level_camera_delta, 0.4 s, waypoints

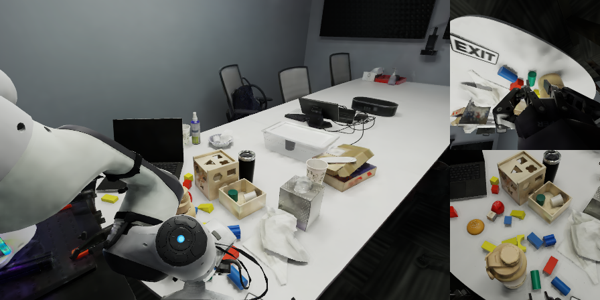R -60 559 436, 1 85 52, -100 -1 3, 42. Camera 630, 0 44 90, 100 1 0

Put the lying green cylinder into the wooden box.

R508525514501501499501
